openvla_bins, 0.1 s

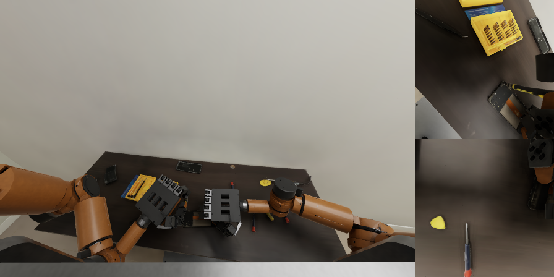R 15 383 678, -11 69 71, 78 50 -36, 22, tips -97 -86 136, -90 -103 137, -65 -119 137, -37 -90 44, -19 -109 35. L -107 286 653, 34 52 78, -2 -83 56, 0, tips -102 90 130, -93 107 137, -45 75 92, -37 91 42, -19 109 35. Base. Camera 744, 0 -75 -66

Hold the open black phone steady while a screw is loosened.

128 128 128 128 128 128 37 128 128 128 128 128 128 128 128 128 128 128 128 128 128 128 128 128 128 128 122 121 0 128 128 128 128 128 128 128 128 128 128 128 128 128 128 128 128 128 128
